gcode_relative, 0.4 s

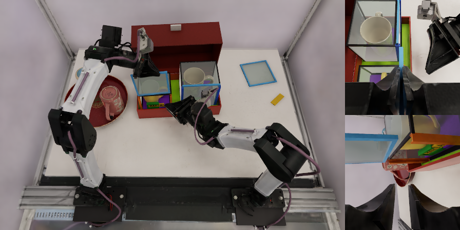R 325 36 154, 78 56 -29, -9 -35 -93, 22. L 393 80 290, 7 -93 -35, -100 -7 1, 6. Camera -174 9 981, 49 2 -87, 1 -100 -1

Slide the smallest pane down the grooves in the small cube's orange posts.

T1 G91 G1 X0.0 Y0.0 Z0.0 A0.0 B0.0 C0.0 S22.3
T2 G91 G1 X-0.5 Y0.4 Z-5.1 A0.0 B0.0 C0.0 S0.0
